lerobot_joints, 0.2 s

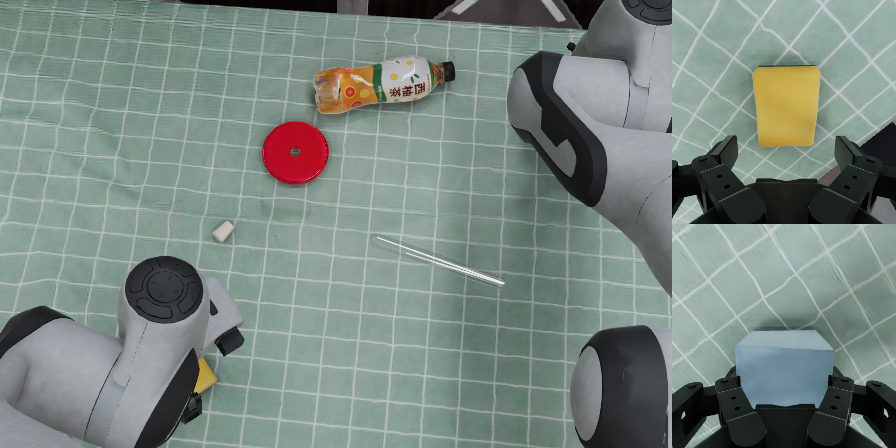R joints 0 43 0 -92 0 135 79, 696 -254 49, 1 0 -100, -83 56 -1, 60. L joints 15 -13 -21 -169 10 145 -10, 282 255 79, -17 19 -97, -76 -65 1, 85. Camera 217 26 1088, 27 3 -96, 11 -99 0
{"right_j1.pos": -0.2, "right_j2.pos": 42.5, "right_j3.pos": -0.1, "right_j4.pos": -91.8, "right_j5.pos": 0.0, "right_j6.pos": 134.8, "right_j7.pos": 78.8, "right_grip.pos": 71, "left_j1.pos": 14.6, "left_j2.pos": -12.9, "left_j3.pos": -20.7, "left_j4.pos": -168.6, "left_j5.pos": 9.8, "left_j6.pos": 145.1, "left_j7.pos": -9.6, "left_grip.pos": 100}

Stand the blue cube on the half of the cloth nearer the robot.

{"right_j1.pos": -0.2, "right_j2.pos": 38.6, "right_j3.pos": 0.0, "right_j4.pos": -92.5, "right_j5.pos": 0.0, "right_j6.pos": 130.9, "right_j7.pos": 78.8, "right_grip.pos": 24, "left_j1.pos": 14.6, "left_j2.pos": -12.9, "left_j3.pos": -20.7, "left_j4.pos": -168.6, "left_j5.pos": 9.8, "left_j6.pos": 145.1, "left_j7.pos": -9.6, "left_grip.pos": 100}
